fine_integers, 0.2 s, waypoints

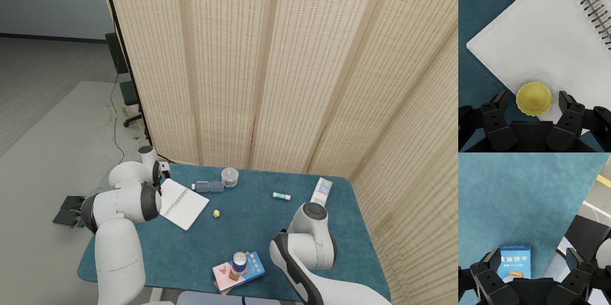R 289 -236 212, 0 1 -100, -91 -41 0, 85. L 667 420 29, 0 0 -100, -90 -44 0, 66. Camera -74 9 1126, 70 2 -71, 6 -100 3
28920,-23611,21199,-26359,17016,102,8492,66662,41979,2910,-26639,16645,9,6612

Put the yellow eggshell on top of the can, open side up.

29606,-31491,19848,-26490,16883,-35,8500,66655,41984,3123,-26654,16645,-18,6622
